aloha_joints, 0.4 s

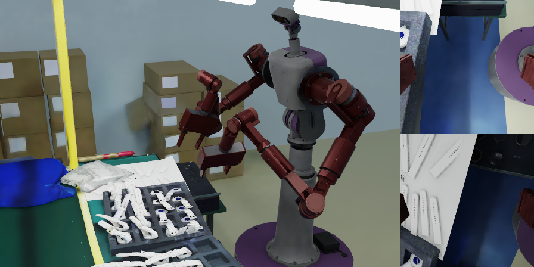R joints 157 -89 -126 -104 17 134 114, 477 -140 119, 39 -15 -91, -89 -31 -33, 92. L joints 36 71 -52 -110 -66 96 25, 454 155 114, 4 -56 -82, -100 -7 -1, 92. Base. Camera 958 1686 861, -26 -90 -34, -96 28 0
[0.630, 1.237, -0.905, -1.919, -1.147, 1.671, 0.431, 1.00, 2.748, -1.551, -2.201, -1.808, 0.298, 2.336, 1.987, 1.00, 0.000, 0.000, 0.000]

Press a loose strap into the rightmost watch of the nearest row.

[0.630, 1.237, -0.905, -1.919, -1.147, 1.670, 0.431, 1.00, 2.748, -1.551, -2.201, -1.808, 0.298, 2.336, 1.987, 1.00, 0.019, 0.002, -0.010]
